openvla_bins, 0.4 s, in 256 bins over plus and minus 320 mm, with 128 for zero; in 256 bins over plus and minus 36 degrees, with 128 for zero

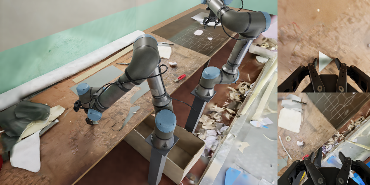R 646 -583 1487, 0 73 69, 100 -5 5, 87. L -324 199 1168, 0 72 69, 12 -69 72, 69. Camera 962, 0 -72 -69

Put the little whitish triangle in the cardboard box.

128 128 128 128 128 128 255 128 128 128 128 128 129 85
